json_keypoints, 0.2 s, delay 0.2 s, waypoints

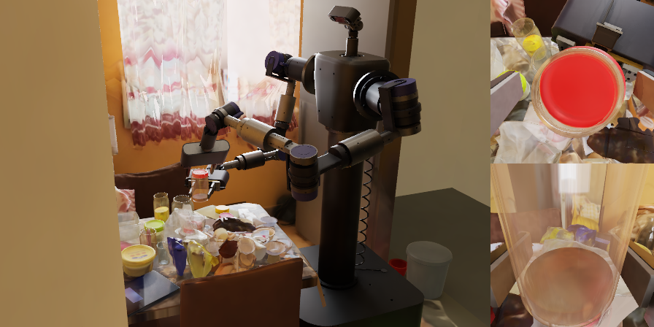R 555 20 190, 47 88 -7, 88 -47 0, 60. L 552 17 277, -1 -65 -76, -100 2 0, 80. Camera 978 1677 932, -32 -88 -34, -94 34 0
{"right": {"points": [498.5, -85.1, 198.9, 519.8, 39.4, 190.3, 590.5, 1.5, 190.2]}, "left": {"points": [553.2, 94.8, 368.6, 501.5, 18.3, 277.0, 601.7, 16.3, 277.0]}}

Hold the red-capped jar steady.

{"right": {"points": [498.0, -84.9, 199.7, 524.4, 37.0, 192.1, 585.8, 3.8, 192.4]}, "left": {"points": [556.7, 95.3, 395.4, 505.1, 27.3, 297.4, 605.0, 26.1, 296.6]}}
